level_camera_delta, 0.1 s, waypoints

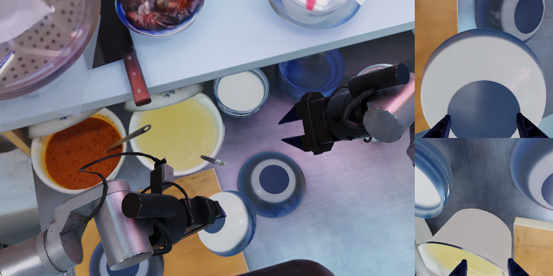R 168 896 371, -46 86 22, 18 34 -92, 35. L 8 894 177, 48 85 22, 79 -53 30, 56. Camera 1084, 0 93 37, 100 0 0

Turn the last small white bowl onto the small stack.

R547461447495499529501 L528455511500490466476
